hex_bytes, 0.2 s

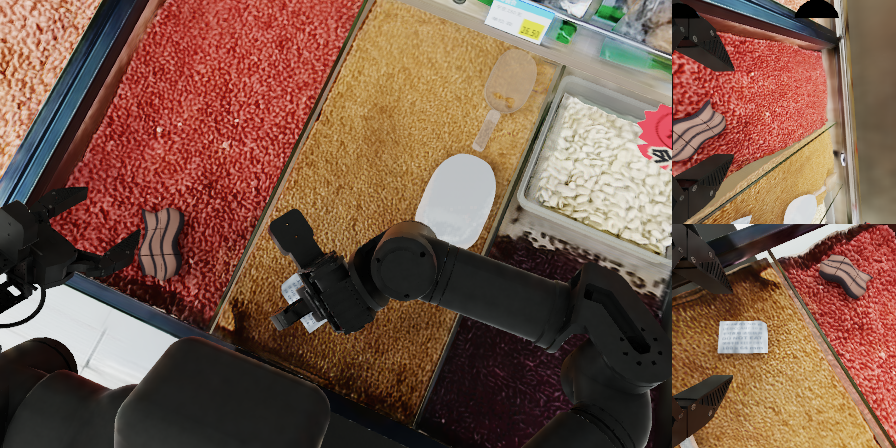R -35 1004 150, -21 97 10, 80 11 58, 107. L -344 953 281, 49 57 66, 79 2 -61, 108. Camera 1083, 0 97 26, 100 0 0

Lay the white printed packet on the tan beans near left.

80B7F97848147F97EE000800800800800800800000
